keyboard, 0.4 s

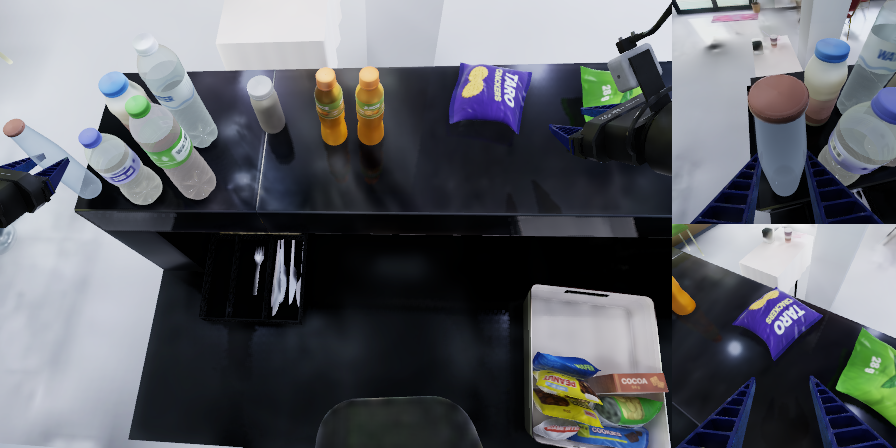R 298 573 396, -37 62 69, 88 0 47, 56. L -501 562 363, 19 47 86, 98 0 -21, 43. Camera 1099, -8 92 39, 100 9 0

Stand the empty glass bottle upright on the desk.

L> a1 r3 s7 e1 x16
